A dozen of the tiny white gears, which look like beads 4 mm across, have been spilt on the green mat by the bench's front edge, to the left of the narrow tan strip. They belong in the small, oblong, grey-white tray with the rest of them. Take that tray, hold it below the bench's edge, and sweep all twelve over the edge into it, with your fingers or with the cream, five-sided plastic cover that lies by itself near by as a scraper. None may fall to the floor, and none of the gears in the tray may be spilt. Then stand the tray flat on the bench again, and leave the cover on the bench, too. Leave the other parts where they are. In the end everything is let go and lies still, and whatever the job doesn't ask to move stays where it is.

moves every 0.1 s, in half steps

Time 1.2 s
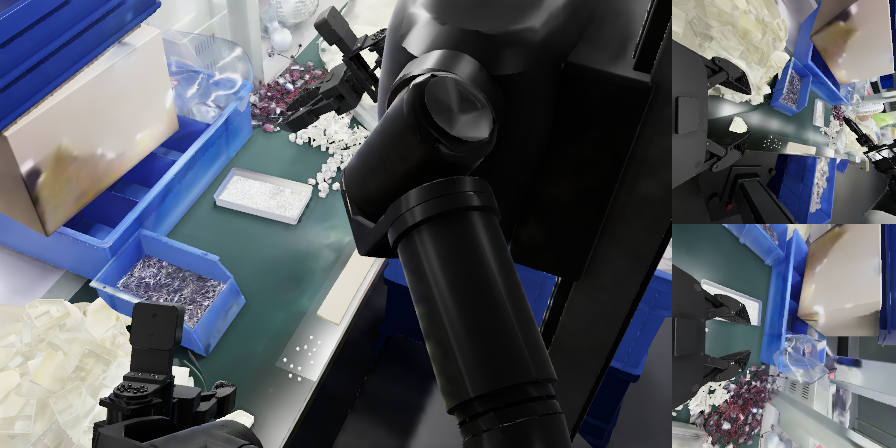C545 R473705518425562523529499596046e593669466 L455704381509569571599504484070e526629304

R446570383495506497482 L525574501491558495490
R445574387497504498488 L529588498489556496493
R455576402497500498486 L531590499490536497494
R460570414498498499491 L526588499495516497500
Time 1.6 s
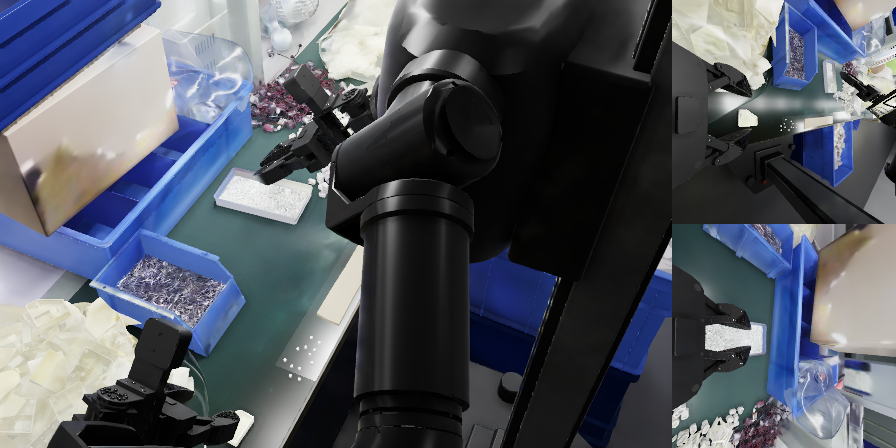C545 R463719499426563525532500595028e591670465 L460721381531573561589501454062e505630305

R473554443499500497492 L522566501
R481538457498498499495e491506520 L515546502
R489514482e498504520 L505520503
R500508496 L502506501
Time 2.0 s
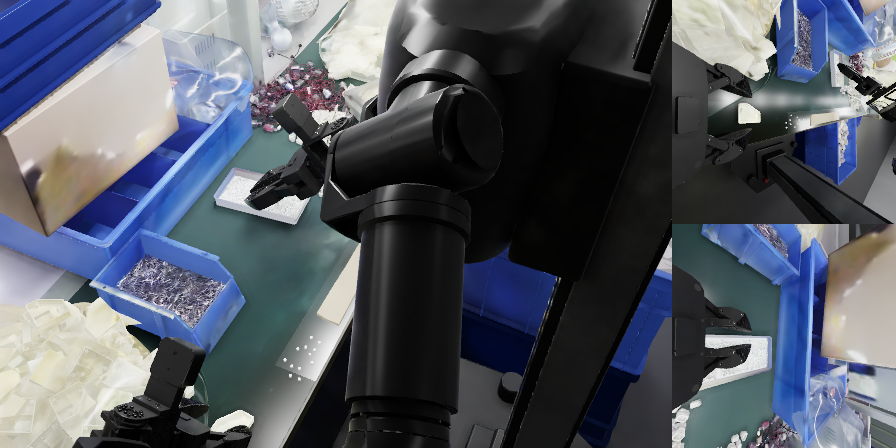C545 R460726492427564524532500595022e590670466 L463729381533573560588500452061e504634307

hold
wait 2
R502514501 L499514497
R502526501 L500524496
R504534500 L502530497
